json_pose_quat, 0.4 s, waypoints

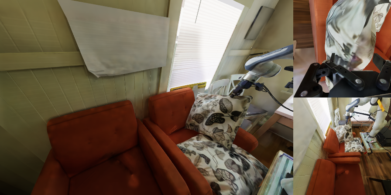R 473 -366 140, 9 44 -90, 0 90 44, 88. Camera 256 663 548, 73 -45 -52, -50 -86 3
{"arm": {"position": [0.473, -0.366, 0.140], "rotation": [0.045, 0.008, 0.973, 0.224], "gripper": 0.088}}

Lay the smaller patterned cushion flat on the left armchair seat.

{"arm": {"position": [0.482, -0.345, 0.142], "rotation": [0.053, 0.025, 0.970, 0.235]}}
